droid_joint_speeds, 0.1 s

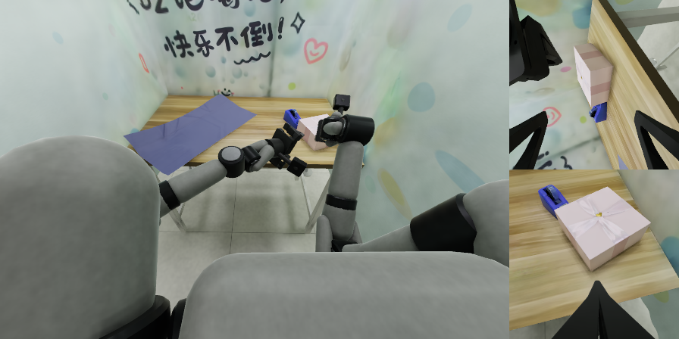R joints 3 -13 -2 -136 -13 82 6, 585 -206 145, 79 -18 -59, -23 -97 -1, 0. L joints -24 37 -48 -118 -58 -2 -23, 532 -81 132, 57 -74 -36, -13 35 -93, 89. Torso joints 520. Base. Camera 63 63 513, 69 -2 -73, -1 -100 2

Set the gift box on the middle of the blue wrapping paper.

[0.00, 0.00, 0.00, 0.00, 0.00, 0.00, 0.00, 1.00, 0.00, 0.00, 0.00, 0.00, 0.00, 0.00, 0.00, 0.01, 0.000, 0.047, -0.019, 0.00]
